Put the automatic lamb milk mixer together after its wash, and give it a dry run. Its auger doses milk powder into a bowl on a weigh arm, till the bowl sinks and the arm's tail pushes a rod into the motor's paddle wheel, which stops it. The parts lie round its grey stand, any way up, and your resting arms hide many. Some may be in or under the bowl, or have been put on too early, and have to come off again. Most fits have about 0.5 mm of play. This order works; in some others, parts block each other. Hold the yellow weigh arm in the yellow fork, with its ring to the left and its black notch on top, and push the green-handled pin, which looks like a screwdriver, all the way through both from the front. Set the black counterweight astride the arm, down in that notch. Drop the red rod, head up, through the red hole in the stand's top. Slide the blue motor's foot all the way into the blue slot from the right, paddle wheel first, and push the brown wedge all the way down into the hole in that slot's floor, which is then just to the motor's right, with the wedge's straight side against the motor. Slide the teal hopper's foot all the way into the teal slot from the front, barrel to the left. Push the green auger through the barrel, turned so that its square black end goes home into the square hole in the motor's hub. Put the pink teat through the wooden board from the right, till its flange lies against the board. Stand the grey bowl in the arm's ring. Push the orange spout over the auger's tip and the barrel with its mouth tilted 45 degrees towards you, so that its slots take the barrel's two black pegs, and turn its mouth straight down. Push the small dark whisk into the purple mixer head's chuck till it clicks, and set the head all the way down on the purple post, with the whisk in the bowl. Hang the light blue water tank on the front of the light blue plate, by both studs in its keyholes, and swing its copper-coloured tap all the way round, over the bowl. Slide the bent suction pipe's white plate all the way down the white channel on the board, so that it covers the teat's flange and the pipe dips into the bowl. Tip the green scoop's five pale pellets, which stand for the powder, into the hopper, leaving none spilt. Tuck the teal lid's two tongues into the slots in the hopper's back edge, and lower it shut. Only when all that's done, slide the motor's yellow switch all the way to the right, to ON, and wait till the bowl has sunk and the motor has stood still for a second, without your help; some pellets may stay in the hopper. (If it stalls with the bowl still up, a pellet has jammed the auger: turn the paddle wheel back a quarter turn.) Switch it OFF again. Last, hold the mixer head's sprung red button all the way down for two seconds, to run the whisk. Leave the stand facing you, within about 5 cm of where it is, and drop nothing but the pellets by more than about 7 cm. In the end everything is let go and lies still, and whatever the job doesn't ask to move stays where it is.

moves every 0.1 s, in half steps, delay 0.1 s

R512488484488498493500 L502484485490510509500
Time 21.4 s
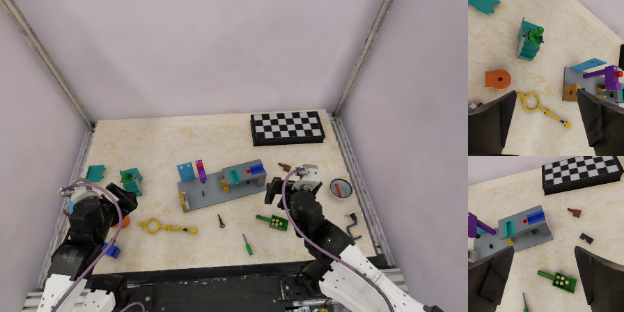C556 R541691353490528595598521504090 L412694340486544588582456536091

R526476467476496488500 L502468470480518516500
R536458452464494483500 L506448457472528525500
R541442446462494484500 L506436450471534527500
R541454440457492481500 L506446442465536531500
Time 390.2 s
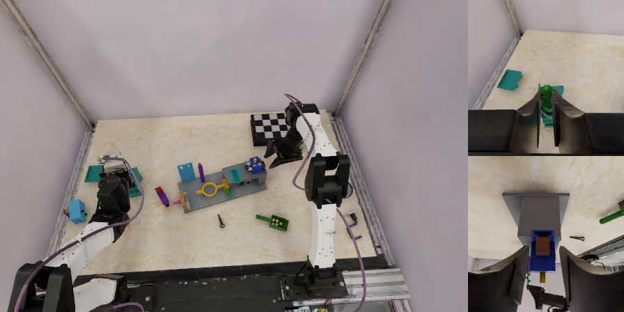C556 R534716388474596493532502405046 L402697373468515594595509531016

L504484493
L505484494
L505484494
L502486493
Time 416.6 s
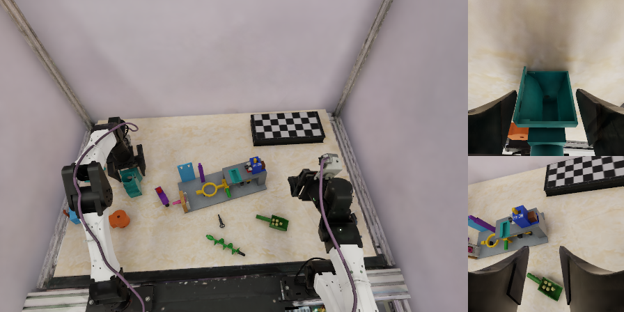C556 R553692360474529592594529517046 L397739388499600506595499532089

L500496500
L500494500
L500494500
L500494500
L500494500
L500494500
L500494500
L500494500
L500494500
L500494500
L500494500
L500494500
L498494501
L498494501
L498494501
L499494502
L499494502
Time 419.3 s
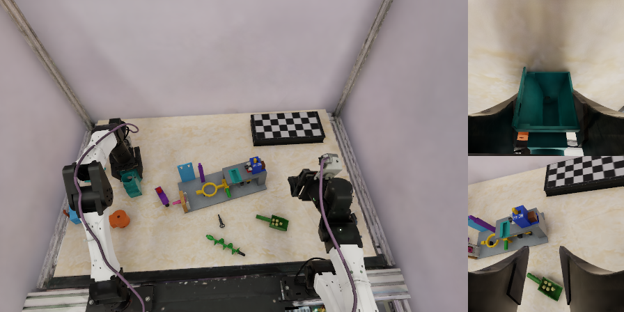C556 R553692360474529592594529517046 L397739387499600505595499532066

L501496504
L499496504
L499496504
L499496504
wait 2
L499486498
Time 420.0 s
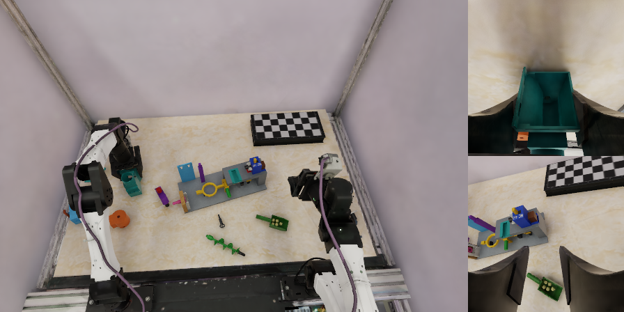C556 R553692360474529592594529517046 L397739388499600506595499532066

L501470498
L501458496
L502450491
L503464482
L503476480494500500490
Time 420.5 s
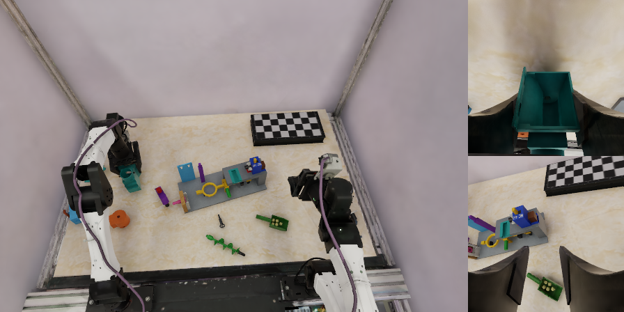C556 R553692360474529592594529517046 L397734390499600509595498532066

L504490478494500500490
L503492480494500500490
L503492482
L503494482
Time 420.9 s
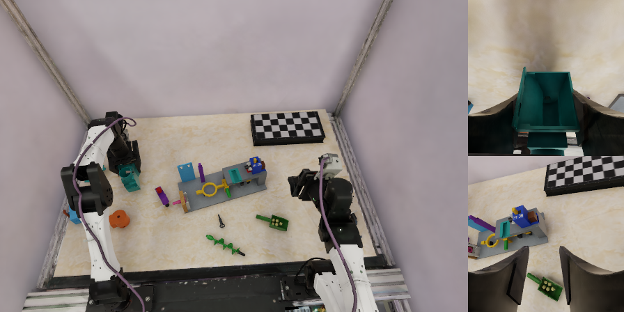C556 R553692360474529592594529517046 L397732390499600508595499532066

L502494487
L503496489
L502500493
L503504495
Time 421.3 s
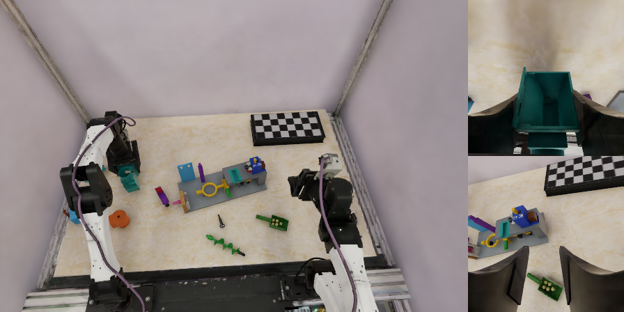C556 R553692360474529592594529517046 L397731389499600508595499532066

L501506496
L501506498
L501506498
L502506499
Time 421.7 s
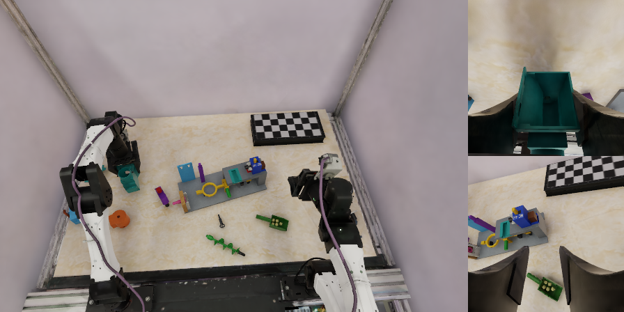C556 R553692360474529592594529517046 L397731388499600507595499532066

L501504502
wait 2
L532470497511510495490
L562436490520518490490
L589408482531526485490
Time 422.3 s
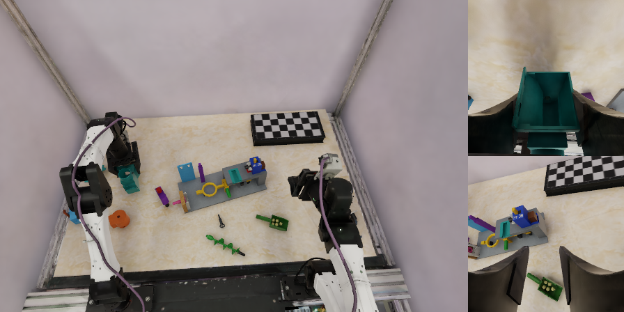C556 R553692360474529592594529517046 L398731386499600506595499532066

L610382493542532481490
L623384499546536480490
L625400499544536479490
L624420497539534478490
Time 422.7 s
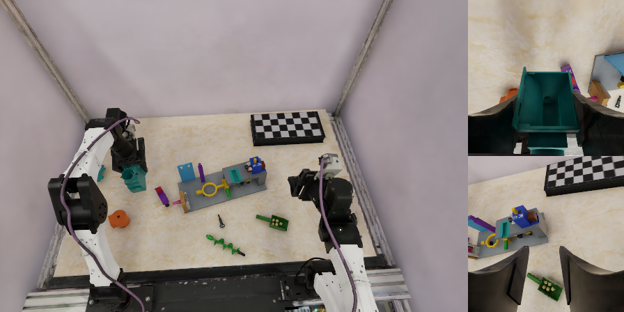C556 R553692360474529592594529517046 L412713381508597521598488518066

L625432493537534479490
L616440497536530479490
L607442502536526481490
L600444506536524481490
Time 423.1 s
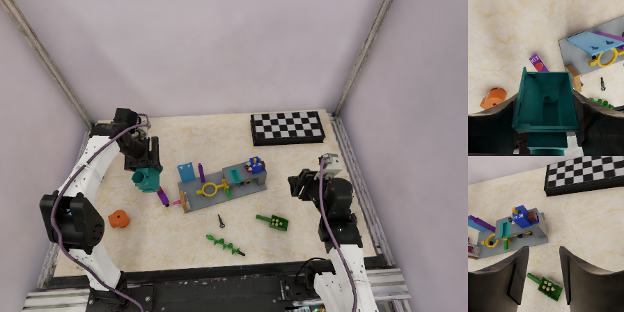C556 R553692360474529592594529517046 L429703375520592533598479500066

L569464515527516484490
L573466514527516484490
L579464514528516481490
L594460508530518481490
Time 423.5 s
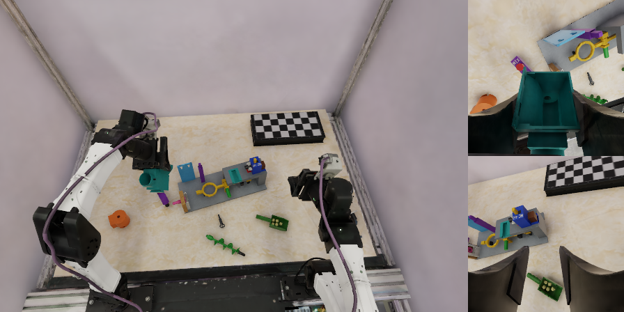C556 R553692360474529592594529517046 L438697373527588540596476488066

L581460512526514482490
L584454515530514481490
L586458515531514478490
L598460509533518478490
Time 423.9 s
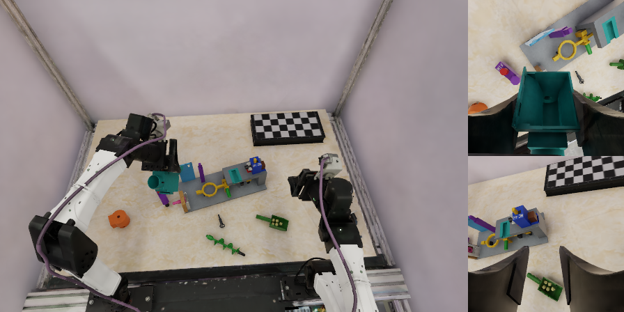C556 R553692360474529592594529517046 L448693370535583545594473478066

L582464511528514481490
L586456516531516478490
L591454517533516478490
L603456511534518475490
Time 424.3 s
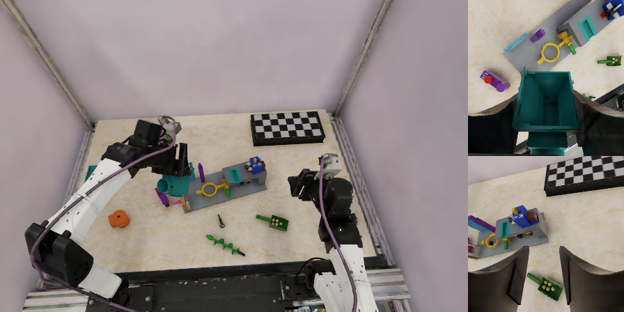C556 R553692360474529592594529517046 L458690366542577548590471467066

L614454506538522474490
L615452508540522472490
L606452515540520472490
L609452516543520471490
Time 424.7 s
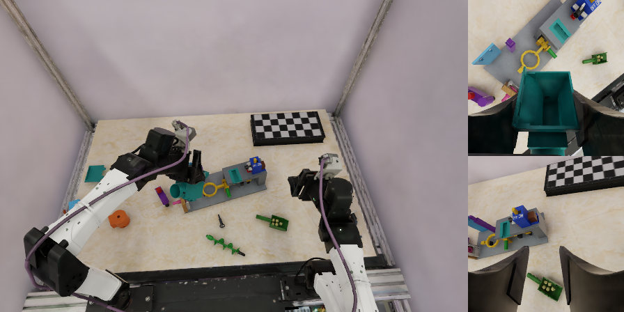C556 R553692360474529592594529517046 L471688362553569550583470454066

L613452517545522468490
L601452516542520471490
L605452517545522468490
L610452520551526466490
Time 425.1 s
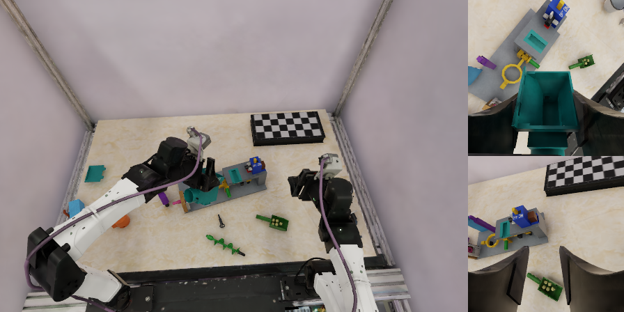C556 R553692360474529592594529517046 L483689359563560550575470442066

L592456521545522470490
L593460519549526469490
L596462522553530466490
L599478523556534463490
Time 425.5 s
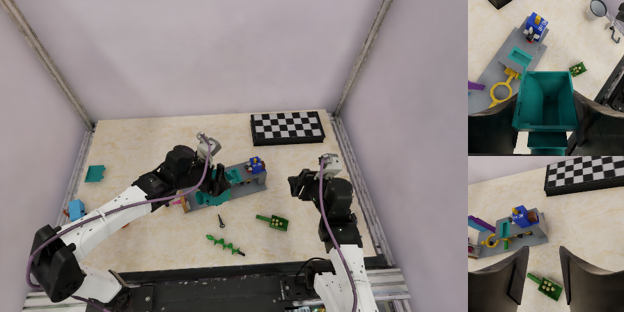C556 R553692360474529592594529517046 L493689358572548551567473431066

L602488520556538465490
L589496528556536465490
L577496529554534465490
L563490530554534465490
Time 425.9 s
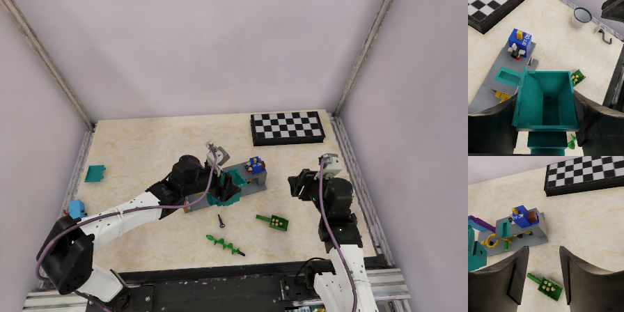C556 R553692360474529592594529517046 L502696359582534546554479419066

L553484530553532466490
L542480529551528466490
L530482533547524469490
L521480529542520473490
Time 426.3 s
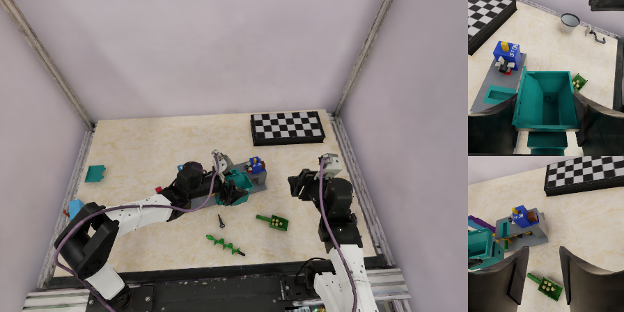C556 R553692360474529592594529517046 L508702360590521538541486410066

L517478524537516477490
L514478519533514478490
L513480517532514480490
L511482522528510483490
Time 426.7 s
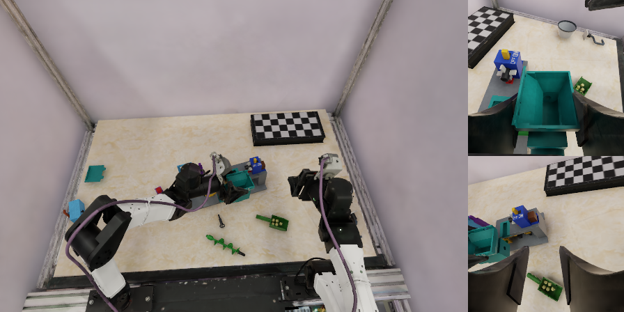C556 R553692360474529592594529517046 L509703362593512534535491407066

L505484526523508485490
L504480528521506487490
L503476530519504488490
L504474528519504488490
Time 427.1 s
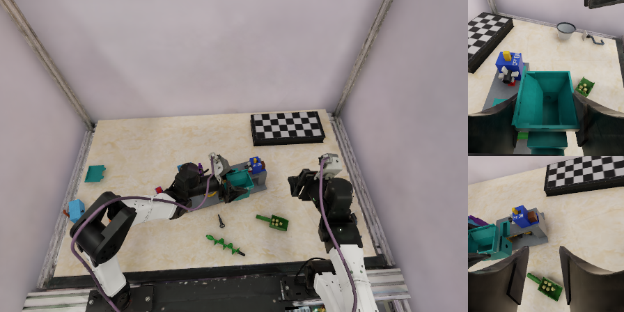C556 R553692360474529592594529517046 L508704364594510531532493406066

L507472531519504488490
L508470533519504488490
L510468533521504487490
L511464530521502487490
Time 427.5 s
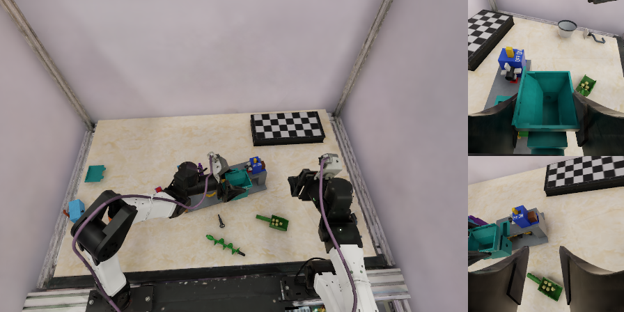C556 R553692360474529592594529517046 L507706365594511531532493406066

L514462525521502487490
L515462523521504487490
L515462523521504486490
L515462523521504486490
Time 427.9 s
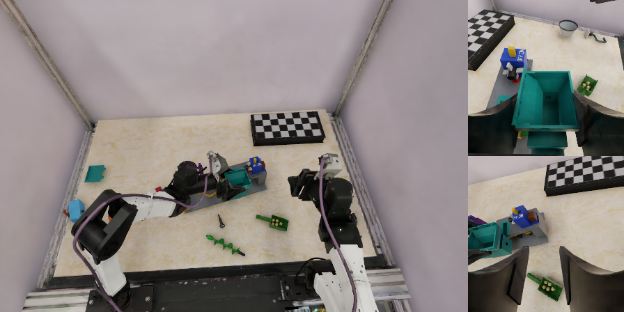C556 R553692360474529592594529517046 L507706366595510531532493405066

L513464521519502488490
L506468515518500489490
L503470510514500492490
L502476506510500493490
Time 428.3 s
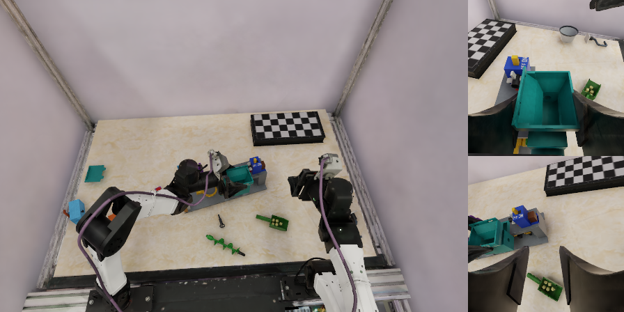C556 R553692360474529592594529517046 L508704368595506530530497405066

L501486504507500496490
L501494504
hold
hold
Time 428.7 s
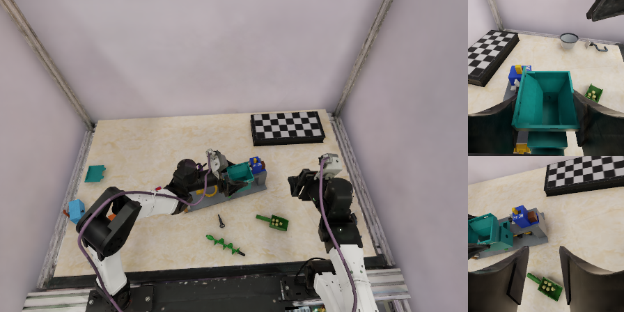C556 R553692360474529592594529517046 L509701369595501530530500405066

L498504501
hold
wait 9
L499504498
L498502499499498498490
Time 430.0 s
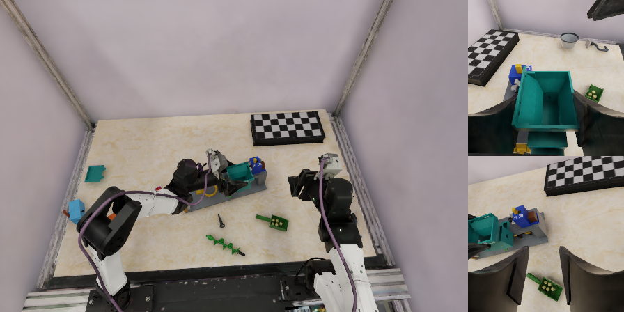C556 R553692360474529592594529517046 L509701369595502530530500405066

L498502501
hold
L497502503
L497502503
L497502503
L497502503
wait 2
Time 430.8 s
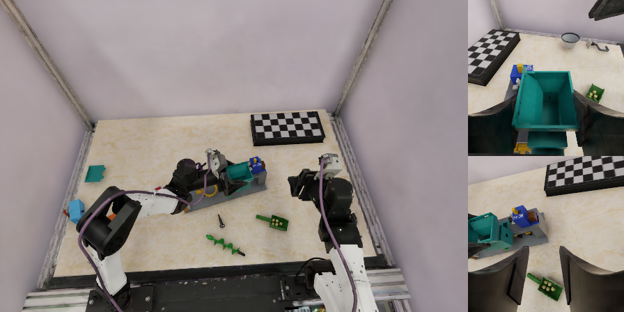C556 R553692360474529592594529517046 L508701370595501531531500405066

L500504500
L500506500
L500506500
L499508498
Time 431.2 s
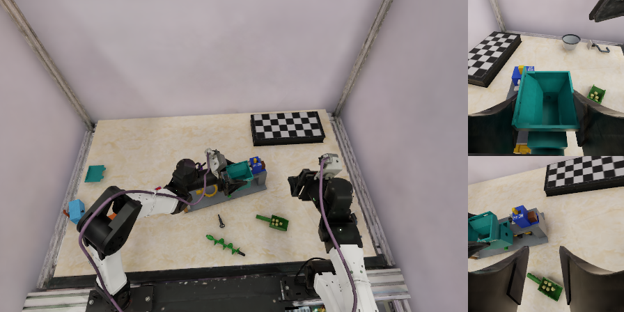C556 R553691360474529592594529517046 L508700370595500531531501405066

L499508498
L499506498
L499508498
L499506498
L499506498
L499506498
L499506498
L499506498
L499506498
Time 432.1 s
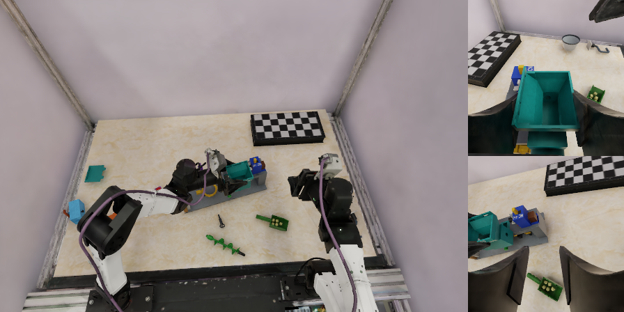C556 R553691360474529592594529517046 L508701370595500531531500405066

hold
hold
hold
hold
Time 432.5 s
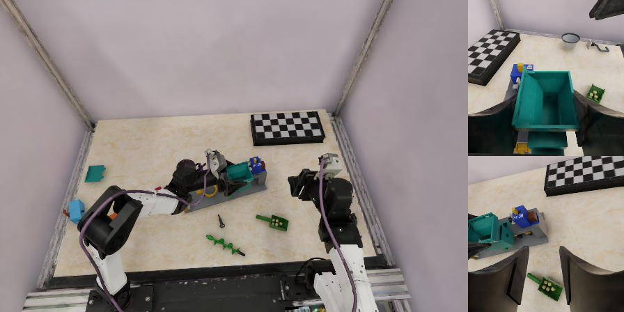C556 R553691360474529592594529517046 L508702370595501531531500405066

L501498502
L501498502
L501496504
L499496504
L499496504
L500496506
L500498506
L502498506
L501498504
L501500504
L501500504
L501502504
L501502504
L501504504
L502504506
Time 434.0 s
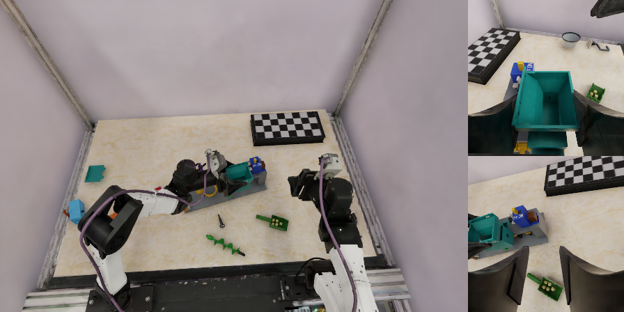C556 R553691360474529592594529517046 L508702370595501531531499405066

L502504506
L500504506
L500502506
L498502509
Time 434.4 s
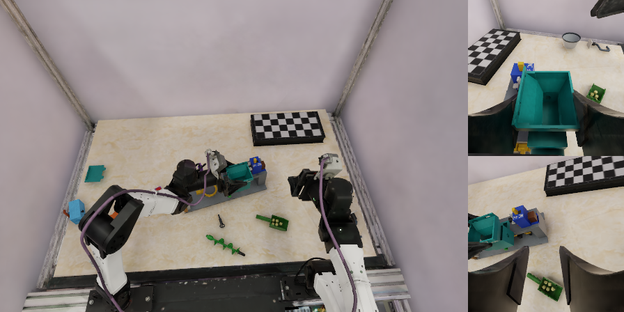C556 R553691360474529592594529517046 L508702370595501531531500405066

L498502509
L498502509
L498500509
L500500508
L500500508
L500500506
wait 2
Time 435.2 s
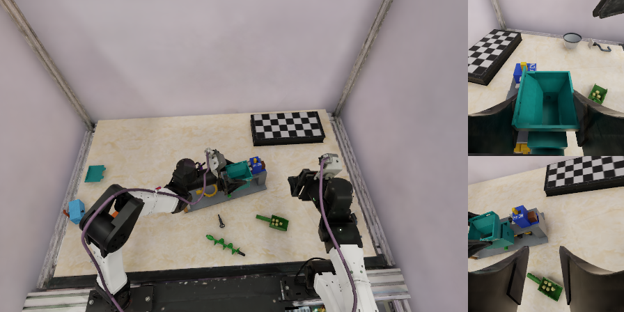C556 R553691360474529592594529517046 L508702371595501531531500405066

hold
hold
L501500498
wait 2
L501500502
L500500506
L497500511
L494500516
L493500519
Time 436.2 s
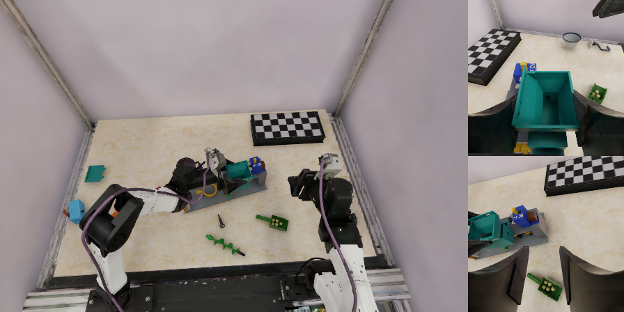C556 R553691360474529592594529517047 L507702372595501530530500405066

L494500521
L494500516
L494500516
L494500516
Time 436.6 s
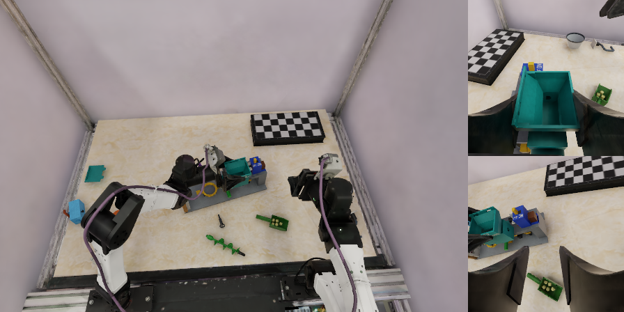C556 R553691360474529592594529517047 L506702375595501531531500405066

L496500514
L494500516
L494500516
L496500514
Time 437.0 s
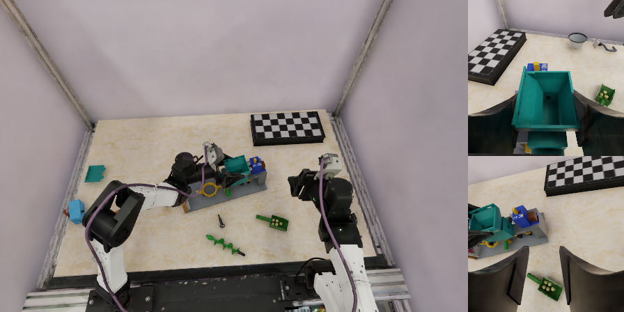C556 R553691360474529592594529517047 L506702377595501531531500405066

L494500516
L494500516
L494500514
L494500516
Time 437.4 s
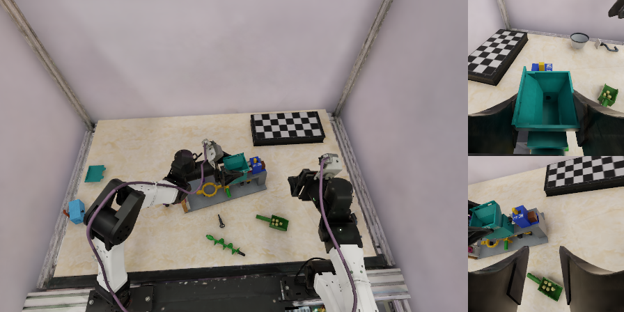C556 R553691360474529592594529517047 L505702380595501531531500405066

L494500516
L496500514
L496500509
hold
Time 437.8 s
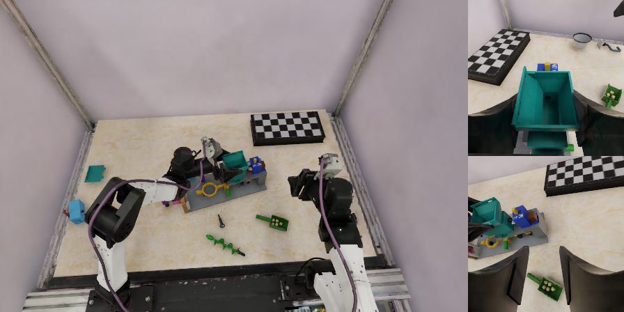C556 R553691360474529592594529517047 L504702382595501531531500405066

hold
hold
hold
hold
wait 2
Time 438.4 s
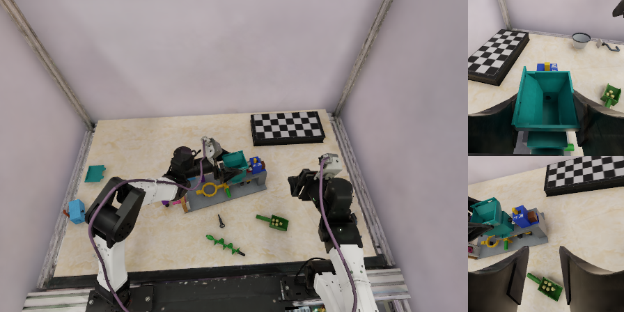C556 R553691360474529592594529517047 L504702382595501530530500405066

hold
L502500499500500500525
L505498494500502500525
L505498494500502500524
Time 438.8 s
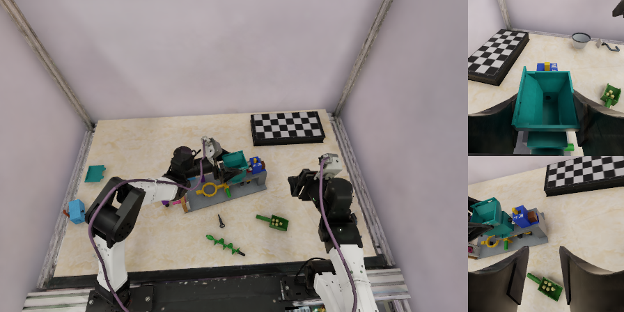C556 R553691360474529592594529517047 L504702382595501530530500405077

L506502492
L505506490
L505506490
L505506488
L505508488
L504508491
L504508491
L502508491
L502508493
L500508494
L499508496
L499506496
L499506496
L499506496
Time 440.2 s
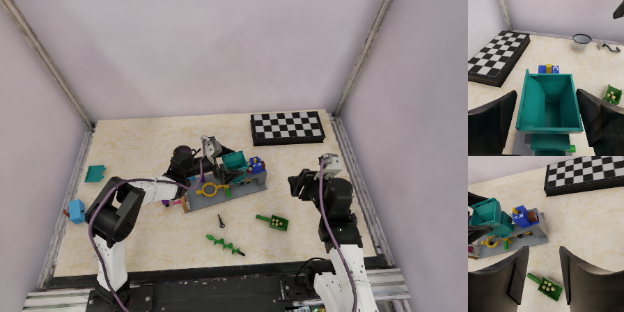C556 R553691360474529592594529517047 L504701383595500530530500405090

hold
hold
hold
hold
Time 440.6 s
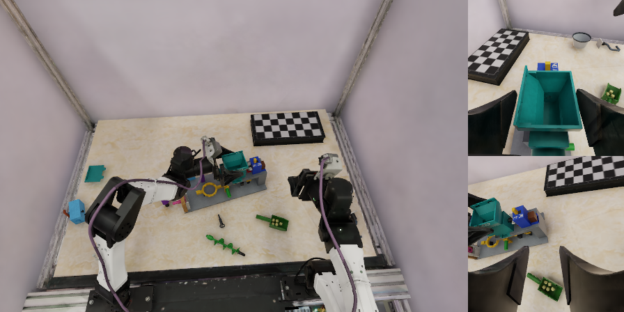C556 R553691360474529592594529517047 L504702382595501530530499405090

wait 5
L500492500
L500486500
L500480500
L500472500
L500458500
L502442499
L494422502505500496500
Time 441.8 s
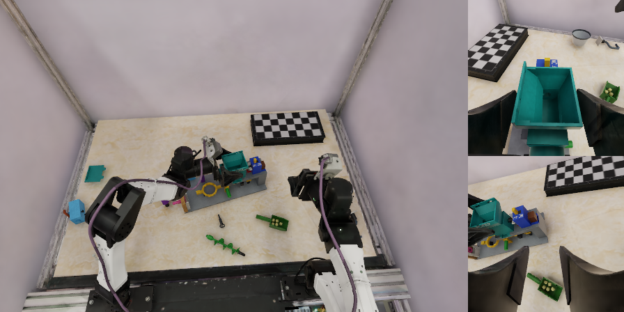C556 R553691360474529592594529517047 L504704382595504530530497405090

L488406501509500495500
L491410505510500493500
L493424506510500493500
L499444504509500495500
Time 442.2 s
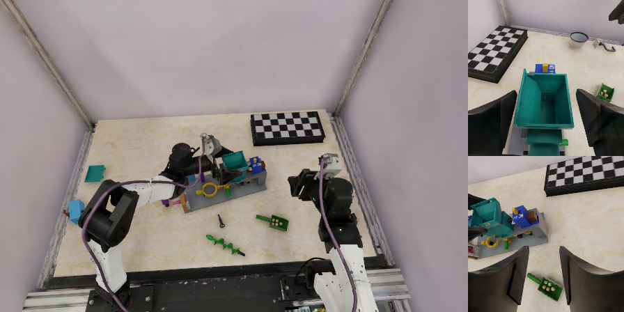C556 R553691360474529592594529517047 L503698381595504530530497405090

L499456504507500496500
L499456504507500496500
L498454507509500495500
L499454504509500495500
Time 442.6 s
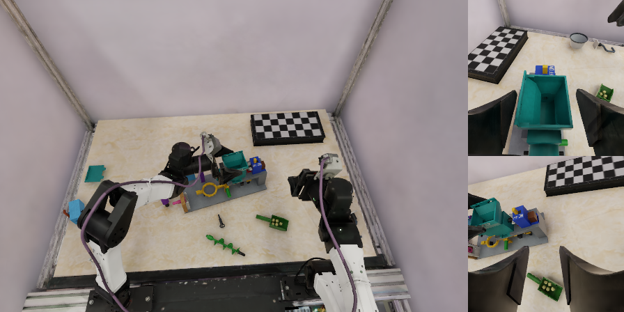C556 R553691360474529592594529517047 L503698381595504530530496405090

L499460504507500496500
L499478502
L499496502
L498512501
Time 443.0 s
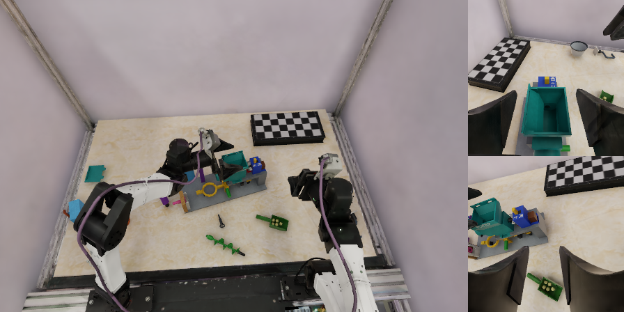C556 R553691360474529592594529517047 L503691381595500530530500405090

L498514501
L498512501
L498512501
L500512500
L500512500
L500512500
L500510500
L500510500
L500510500
L500510500
L500510500
L500510500
L500510500
L500510500
L492492486496508507460
L481472470494516514460
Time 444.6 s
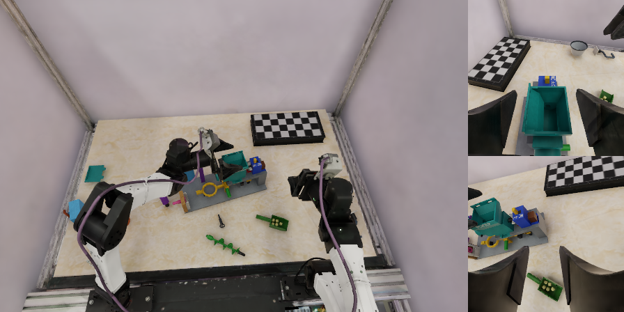C556 R553691360474529592594529517047 L503691381595501530530499405084

L467454451492524521460
L456430436491530528480
L448422423494536529484
L444426414494542531494
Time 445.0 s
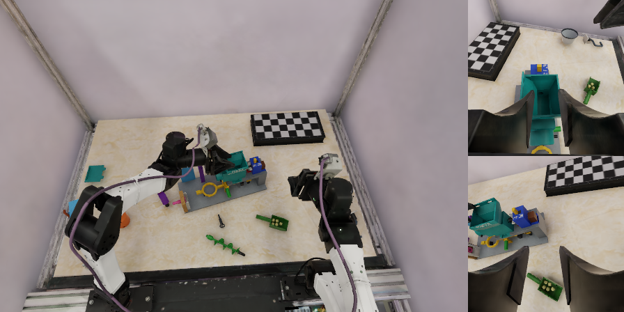C556 R553691360474529592594529517047 L498690377597513521522493403035

L437458406493544533500
L432490397488546537500
L431520391484546538500
L429530387482546537500
